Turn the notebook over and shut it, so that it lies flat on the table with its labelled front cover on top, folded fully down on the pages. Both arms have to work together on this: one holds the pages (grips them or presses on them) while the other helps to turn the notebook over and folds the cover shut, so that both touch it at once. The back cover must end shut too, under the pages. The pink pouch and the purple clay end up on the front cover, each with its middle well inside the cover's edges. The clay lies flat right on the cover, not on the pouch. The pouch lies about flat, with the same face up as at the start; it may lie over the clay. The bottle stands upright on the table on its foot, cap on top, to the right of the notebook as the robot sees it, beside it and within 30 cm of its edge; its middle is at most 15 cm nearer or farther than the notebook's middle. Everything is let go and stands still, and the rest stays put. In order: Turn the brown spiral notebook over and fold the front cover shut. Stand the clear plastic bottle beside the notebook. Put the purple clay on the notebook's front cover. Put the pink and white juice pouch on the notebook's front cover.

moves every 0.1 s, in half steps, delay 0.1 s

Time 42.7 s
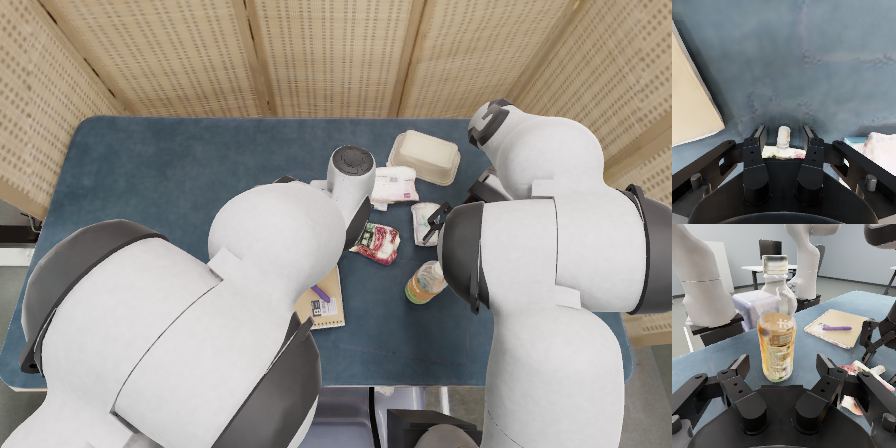C568 R558690306438535429424498565084e555588277 L508713331500600500519500598046e471571254

R507484496493496496500
R506490497
R503494497
hold
hold
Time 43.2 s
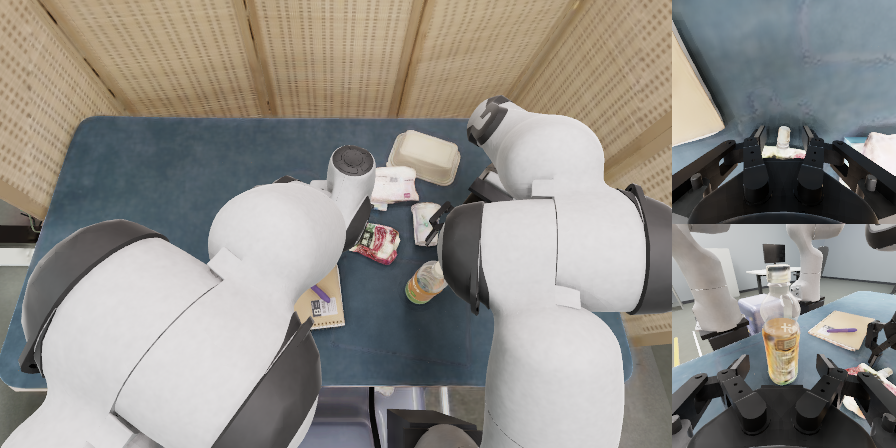C568 R559688305440534427423502564084e555588277 L508713331500600500519500598046e471571254

hold
L499498499499500499460
L499498499499500499460
L499498499500500500460
L499500499499500501469
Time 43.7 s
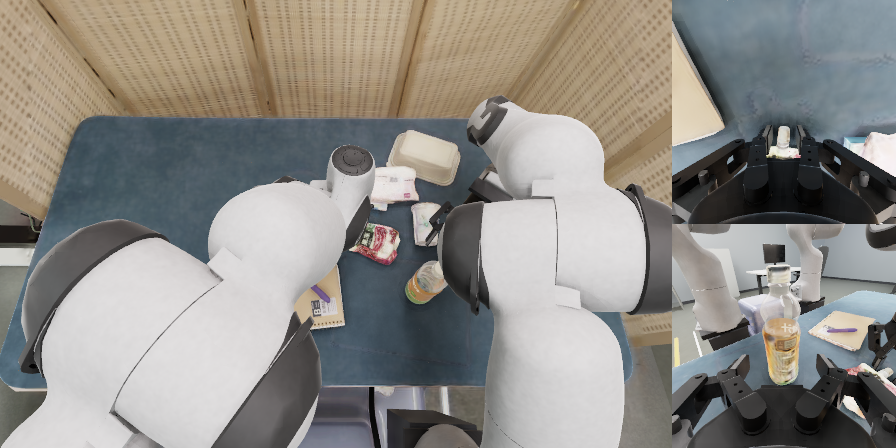C568 R559688305440534427423502564084e555588277 L508712331501600501519499598017e471571254

L499500496499500501483
L499500496499500501484
L499500496499500501484
L499500496499500501484
L499500496
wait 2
